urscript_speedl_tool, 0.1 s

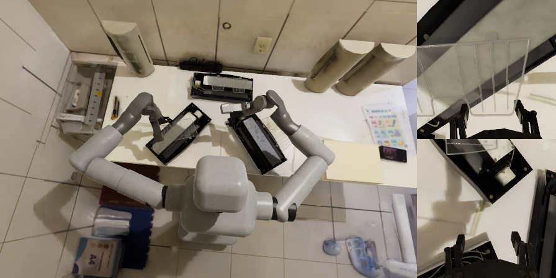R 111 1015 439, -56 82 10, -15 -22 96, 71. L -226 1078 415, 10 99 1, -98 10 -19, 72. Camera 1175, 1 95 30, 100 -2 0

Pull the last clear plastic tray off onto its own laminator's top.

speedl(in_tool([-0.051, -0.002, -0.018, -0.09, -0.16, -0.10]), a=5) # right
rq_move(0) # right
speedl(in_tool([-0.015, -0.001, -0.070, 0.00, 0.00, 0.00]), a=5) # left
rq_move(0) # left
